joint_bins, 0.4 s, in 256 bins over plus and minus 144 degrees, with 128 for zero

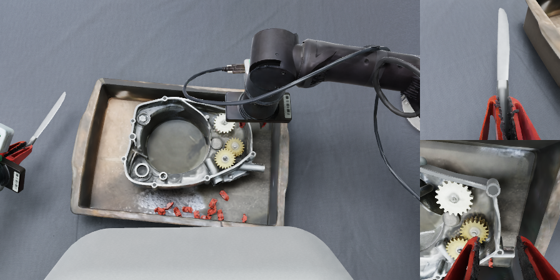R joints 33 157 -78 -9 -89 81, 436 -107 136, -1 0 -100, -1 -100 0, 29. L joints -4 107 -53 82 32 -67, 415 314 88, 68 -37 -63, -48 -88 0, 11. Camera 147 7 885, 33 -5 -94, -3 -100 4

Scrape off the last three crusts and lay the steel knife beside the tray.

131 121 139 131 127 131 76 133 132 120 138 125 121 0
